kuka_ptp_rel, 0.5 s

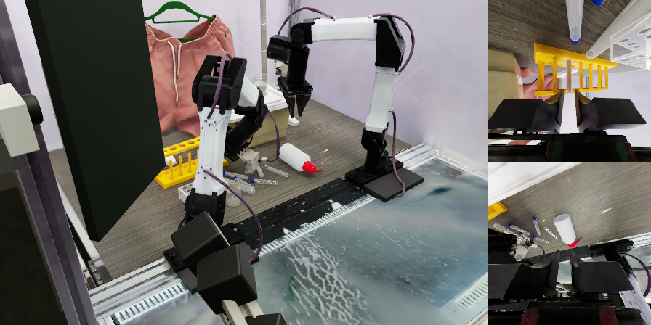R joints 29 89 81 -77 3 48, 223 -158 175, 11 1 -99, -32 -95 -4, 22. L joints -54 109 69 -45 -39 98, 319 100 83, 55 32 -77, -51 86 0, 24. Camera -684 659 723, 71 -48 -52, -57 -82 0

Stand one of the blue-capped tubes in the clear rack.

R: PTP_REL {A1 -0.51, A2 5.31, A3 6.99, A4 -5.18, A5 -2.93, A6 -20.33}
R: GRIP(25.3)
L: PTP_REL {A1 -5.19, A2 -0.56, A3 2.93, A4 -8.95, A5 -0.32, A6 -7.58}
L: GRIP(23.6)
